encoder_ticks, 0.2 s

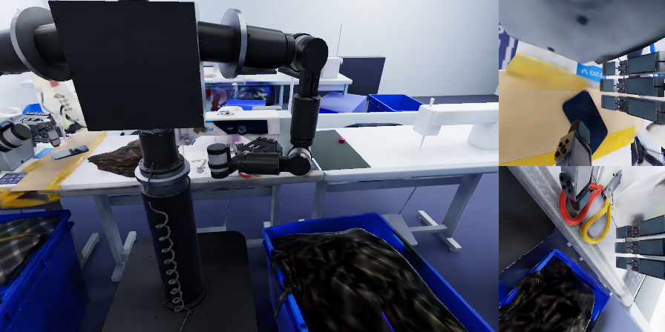R joints 88 -83 -143 -84 -87 115 92, 221 -323 22, 5 2 -100, -17 99 1, 86, tips -110 -52 139, -139 -148 136, -114 -169 136, -88 -186 128. L joints -77 -1 -34 102 61 -78 35, 473 623 76, 3 0 -100, 72 69 2, 49, tips -110 62 134, -112 118 134, -87 136 134, -65 157 127. Camera -812 -185 621, 87 -10 -49, -11 -99 0
3051,1106,415,1090,1061,3353,3095,86,-110,-52,139,-139,-148,136,-114,-169,136,-88,-186,128,1174,2038,1657,3210,2743,1164,2451,49,-110,62,134,-112,118,134,-87,136,134,-65,157,127

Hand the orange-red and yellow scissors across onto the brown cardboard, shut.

3045,1118,412,1079,1063,3344,3094,85,-110,-52,139,-139,-148,136,-115,-169,136,-89,-187,128,1178,2030,1659,3207,2747,1162,2451,48,-110,62,134,-112,117,134,-87,136,134,-65,157,127
